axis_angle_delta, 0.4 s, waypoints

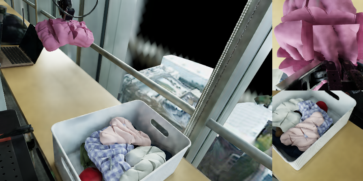R 545 379 369, 4 7 -100, 0 100 7, 9. Camera 293 -411 554, 61 63 -48, 78 -58 22

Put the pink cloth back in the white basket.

position: 0.4 -14.6 -1.8; rotation: -0.52 0.46 0.72 1.9; gripper: 0.0
